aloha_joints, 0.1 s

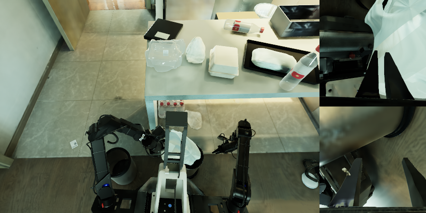R joints -17 144 -84 28 47 -42, 290 -329 231, -16 71 -68, 16 -66 -73, 44. L joints -66 91 -56 17 20 -69, 199 50 530, 9 -41 -91, 26 -87 42, 5. Camera -112 43 1477, 54 4 -84, 5 -100 -1
[-1.153, 1.588, -0.983, 0.295, 0.356, -1.206, 0.05, -0.302, 2.509, -1.469, 0.486, 0.828, -0.732, 0.44]

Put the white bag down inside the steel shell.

[-1.126, 1.445, -0.915, 0.336, 0.315, -1.151, 0.00, -0.312, 2.627, -1.603, 0.577, 0.914, -0.799, 0.45]
